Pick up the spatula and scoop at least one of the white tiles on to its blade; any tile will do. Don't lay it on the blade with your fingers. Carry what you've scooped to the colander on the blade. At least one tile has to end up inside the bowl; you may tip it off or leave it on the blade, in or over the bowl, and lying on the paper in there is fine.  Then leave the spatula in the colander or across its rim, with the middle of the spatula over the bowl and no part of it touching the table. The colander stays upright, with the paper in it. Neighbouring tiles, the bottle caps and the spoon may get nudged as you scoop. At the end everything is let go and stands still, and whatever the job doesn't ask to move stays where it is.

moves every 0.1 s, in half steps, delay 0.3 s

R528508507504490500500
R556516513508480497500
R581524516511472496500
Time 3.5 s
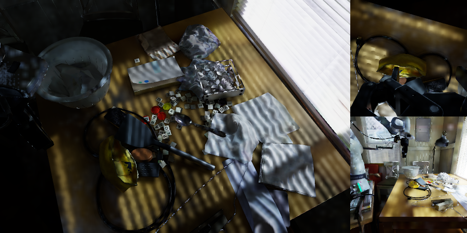C564 R429618295497599490435506576088e358513214

R596528517511468496500
R604528519511466496500
R605526521511466496500
R609524523511466496500
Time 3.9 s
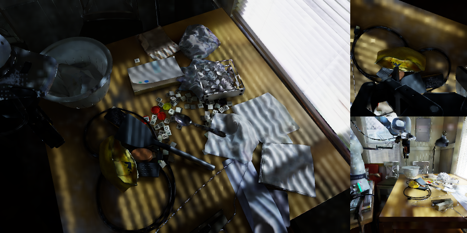C564 R435620297499600494429504570088e360513216

R608524525511464496500
R604524528511466496500
R603524530512466497500
R603524531514466498500
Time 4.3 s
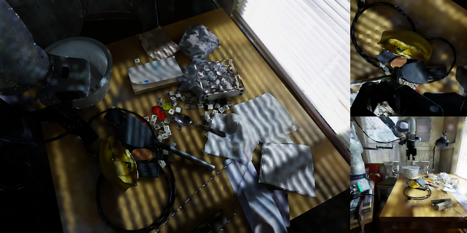C564 R449624299502600500418502558088e367513221

R603524531514466498500
R605524530514466498500
R605524530514466498500
R601522530512468497500
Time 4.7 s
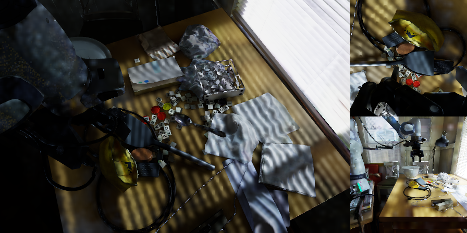C564 R462628302504600506410501543088e375514228

R579516525510476498500
R570514525510478498500
R562510523510480498500
R557508520508482497500
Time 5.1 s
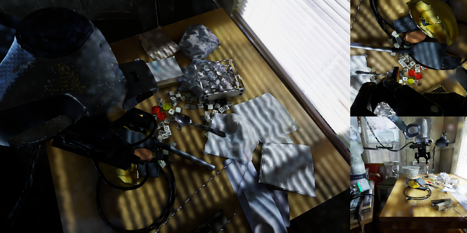C564 R475632305503599513404499528088e383516234

R554506517508484497500
R548506516507488499500
R541504515507490499500
R538502514505490498500
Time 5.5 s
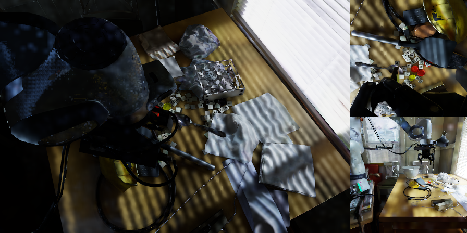C564 R482634307502599516402499519088e389519238

R534502512505490498500
R532500513507492499500
R530500512507492499500
R526500510504494500500
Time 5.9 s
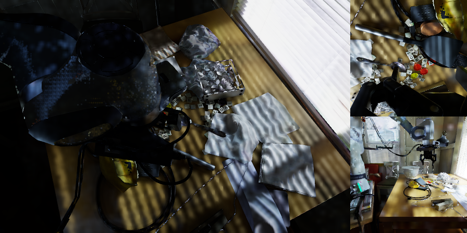C564 R486635308502598518401500514088e392520240

R520498509
R515496510
R512496508
R510494507
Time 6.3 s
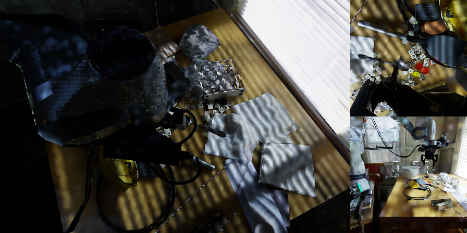C564 R488636308502598519401500511088e393521241

R510494507
R508496506
R505498504
hold
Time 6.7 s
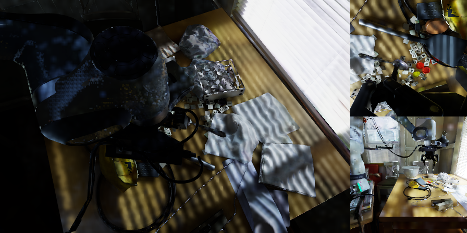C564 R490636309502598519401500511088e394521241

hold
hold
hold
hold
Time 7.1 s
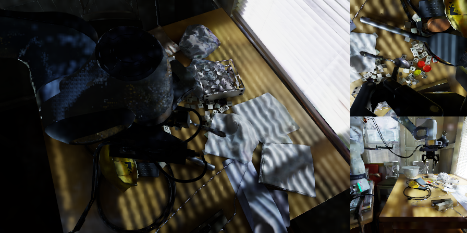C564 R491635309502598520401500510088e395522242

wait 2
R507512495504486500500
R517526493509472500500
R525538490511460501495
R532546489511456501495
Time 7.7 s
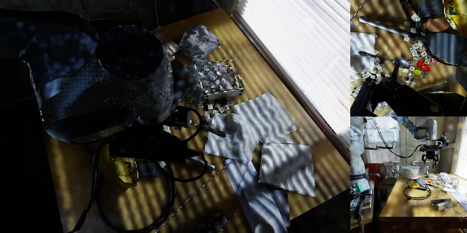C564 R490635310501598520400500509088e395522242

R536550490511454501493
R536548495513452500500
R535548497513452500494
R535546497513450500500
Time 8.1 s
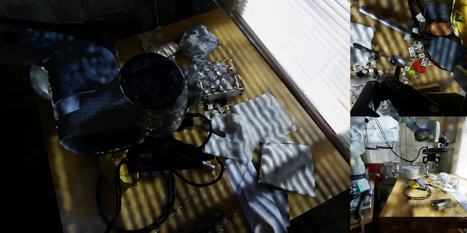C564 R493640308496597526400499490083e399524242

R535546497512450499495
R537546498512452499500
R536546499513452502495
R536548499513452502500
